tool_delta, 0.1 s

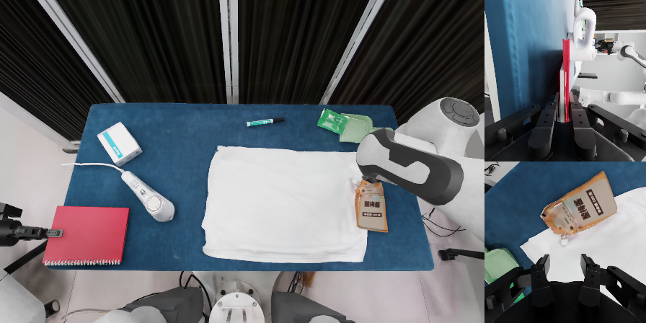R 388 716 266, -1 100 3, -56 2 -83, 47. L -554 812 91, 98 21 1, 21 -98 0, 11. Camera 858, 1 93 38, 100 -1 0

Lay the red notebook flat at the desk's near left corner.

R500493515497503499501 L499502501500500500489
